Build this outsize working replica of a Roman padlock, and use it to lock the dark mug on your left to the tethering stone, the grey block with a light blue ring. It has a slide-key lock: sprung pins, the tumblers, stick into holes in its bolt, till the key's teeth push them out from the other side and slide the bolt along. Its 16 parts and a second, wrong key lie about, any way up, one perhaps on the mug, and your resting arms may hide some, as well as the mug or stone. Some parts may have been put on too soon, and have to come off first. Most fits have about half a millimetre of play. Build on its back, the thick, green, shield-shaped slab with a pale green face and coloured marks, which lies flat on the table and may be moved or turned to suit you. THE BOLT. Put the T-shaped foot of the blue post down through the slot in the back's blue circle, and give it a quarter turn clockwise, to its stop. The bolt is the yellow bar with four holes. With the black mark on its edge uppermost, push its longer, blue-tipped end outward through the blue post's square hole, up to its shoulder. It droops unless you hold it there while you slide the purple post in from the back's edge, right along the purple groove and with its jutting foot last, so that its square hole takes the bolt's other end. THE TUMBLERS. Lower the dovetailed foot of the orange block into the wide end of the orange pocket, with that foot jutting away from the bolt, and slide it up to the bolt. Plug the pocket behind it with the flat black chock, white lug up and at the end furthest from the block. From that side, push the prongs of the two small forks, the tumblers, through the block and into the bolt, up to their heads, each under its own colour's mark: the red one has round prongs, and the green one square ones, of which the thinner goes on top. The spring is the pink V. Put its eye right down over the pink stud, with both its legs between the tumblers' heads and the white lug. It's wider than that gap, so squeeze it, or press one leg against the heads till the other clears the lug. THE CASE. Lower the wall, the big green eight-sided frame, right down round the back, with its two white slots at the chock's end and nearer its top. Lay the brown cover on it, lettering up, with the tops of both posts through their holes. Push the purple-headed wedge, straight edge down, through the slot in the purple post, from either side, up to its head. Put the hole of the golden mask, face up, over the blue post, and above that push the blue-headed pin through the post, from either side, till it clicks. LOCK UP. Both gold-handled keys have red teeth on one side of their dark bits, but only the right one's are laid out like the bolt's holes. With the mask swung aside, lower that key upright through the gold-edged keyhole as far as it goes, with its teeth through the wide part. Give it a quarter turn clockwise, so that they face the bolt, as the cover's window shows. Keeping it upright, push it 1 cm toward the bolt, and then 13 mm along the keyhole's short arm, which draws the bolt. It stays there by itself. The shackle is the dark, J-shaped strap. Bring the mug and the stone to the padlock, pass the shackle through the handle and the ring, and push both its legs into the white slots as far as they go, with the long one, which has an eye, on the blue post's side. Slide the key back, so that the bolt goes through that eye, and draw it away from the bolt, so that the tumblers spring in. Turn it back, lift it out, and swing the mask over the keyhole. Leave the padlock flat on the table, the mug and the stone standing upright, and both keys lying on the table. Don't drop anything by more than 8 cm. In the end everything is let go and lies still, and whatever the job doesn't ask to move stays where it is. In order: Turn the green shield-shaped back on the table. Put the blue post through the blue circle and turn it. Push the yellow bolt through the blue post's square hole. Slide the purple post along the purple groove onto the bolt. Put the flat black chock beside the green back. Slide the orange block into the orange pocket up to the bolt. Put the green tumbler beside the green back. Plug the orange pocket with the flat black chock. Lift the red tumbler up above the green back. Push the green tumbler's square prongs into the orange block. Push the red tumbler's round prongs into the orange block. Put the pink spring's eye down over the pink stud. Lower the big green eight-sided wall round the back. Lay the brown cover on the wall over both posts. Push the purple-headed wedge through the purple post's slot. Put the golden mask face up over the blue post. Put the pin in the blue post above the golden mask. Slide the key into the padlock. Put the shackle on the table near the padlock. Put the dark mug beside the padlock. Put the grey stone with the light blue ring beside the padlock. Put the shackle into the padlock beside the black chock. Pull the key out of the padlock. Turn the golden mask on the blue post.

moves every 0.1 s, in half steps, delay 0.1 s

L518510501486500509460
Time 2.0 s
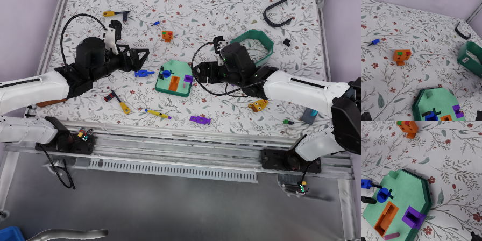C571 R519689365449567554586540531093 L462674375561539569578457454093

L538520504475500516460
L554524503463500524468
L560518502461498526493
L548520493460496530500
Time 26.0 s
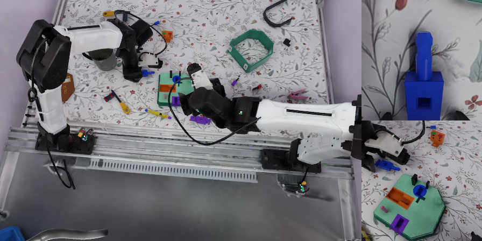C571 R507676340462558572588499548093 L453713372500600500514500401043

L500498500500500500460
L500498500500500500477
L500498500500500500477
L500498500500500500477
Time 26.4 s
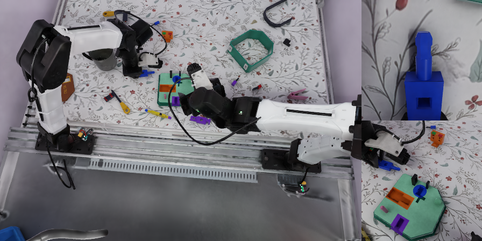C571 R507676340462558572588499548093 L453713372500600500514500401023

R485506517492490496460 L500484500
R472512534486480495460 L500472500
R457512549480466493462 L508454504498502492490
R445504557478458497486 L516434507495502484490
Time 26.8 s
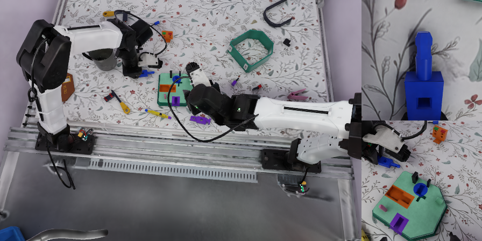C571 R506680344462563567586499551050 L453713371499600499514499401023

R439492552478448501492 L533428512490506471490
R437488546478440505500 L545428509486510459490
R442484543483436509500 L551432509483514451490
R450480543485436511500 L557436509481518447490
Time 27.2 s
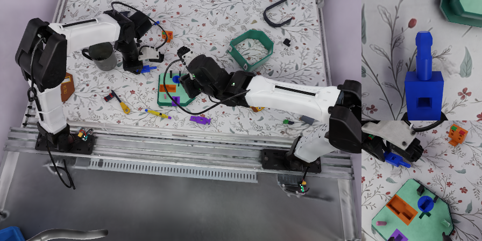C571 R499680357448569550574507567042 L458705374514599493512491401023

R458476543489434517500 L560436506483520443490
R462468542491434521500 L561438508484522441490
R473462544497434524500 L556444507484522441490
R479454543500436528500 L557444511486522441490
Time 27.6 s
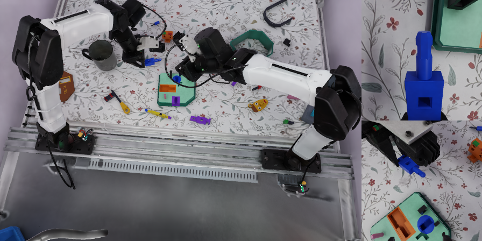C571 R497679366435568535558514580042 L463699376532594486504484401023

R486448541504438532500 L555438513488520441490
R490448537506440534500 L551436513491520442490
R491454521508450528500 L541444508493516452490
R493456512508456526500 L534448506495514456490
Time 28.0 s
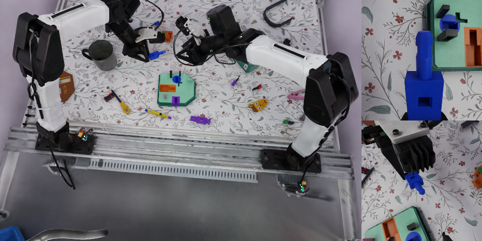C571 R498676376421558520537519591042 L469693379552583480493481402023

R492458506509462523500 L530452502496514462490
R494456508509466523500 L528454504498512464490
R499462510507472520500 L524458507498510468490
R490470507505476518500 L518464503499508476490
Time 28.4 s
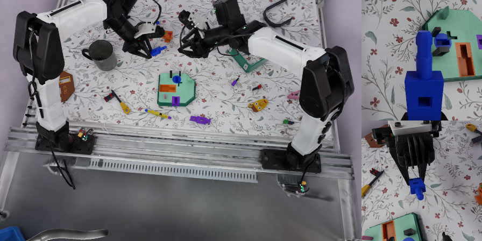C571 R498673378416553513527519594042 L471690380559578477489480403023

R482474499505480516500 L516470503499506480490
R476480495505482514500 L514474501499506484490
R474480496505484512500 L512476501499504484490
R472478500507484512500 L512478501499504486490
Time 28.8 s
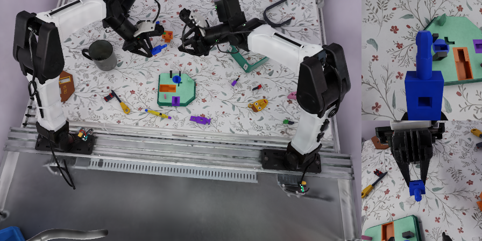C571 R497674379414551509522520595042 L471689380560576477487480403023

R474474500507486512500 L512478501499504486490
R480472497507486512500 L510480501499504488490
R482472493507488512500 L508486500499502490490
R484470493507488512500 L504492498
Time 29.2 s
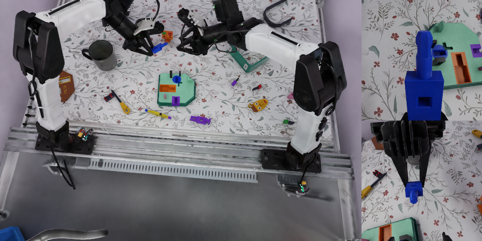C571 R496675380414550509521520596042 L472687380564573476485481403023

R484472493507488510500
R486474493505488510500
R485474491505488510500
R488478493504490508500
